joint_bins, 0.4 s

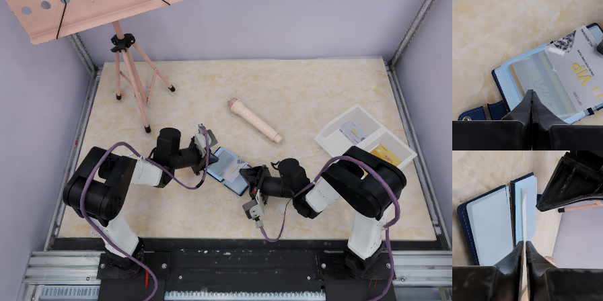R joints 41 106 23 58 -30 -95, 268 -3 42, 26 90 -36, 25 30 92, 4. L joints -20 99 33 34 39 21, 326 86 38, 40 -81 -42, -89 -45 1, 0. Camera -158 15 962, 48 3 -87, 1 -100 -3

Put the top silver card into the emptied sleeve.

128 139 128 138 128 128 11 127 128 128 127 128 128 0
